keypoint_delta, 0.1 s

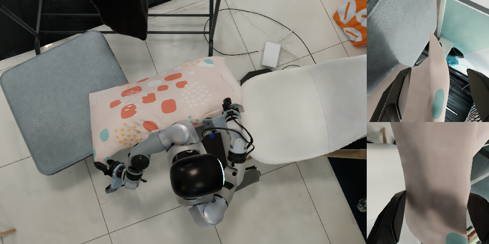R 179 1152 245, 5 82 58, -35 -52 78, 67. L -345 1287 37, -83 42 37, -49 -86 -14, 65. Camera 1878, 0 99 16, 100 0 0

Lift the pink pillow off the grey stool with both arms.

R498499500487484525509517476 L502502500494491498509513502
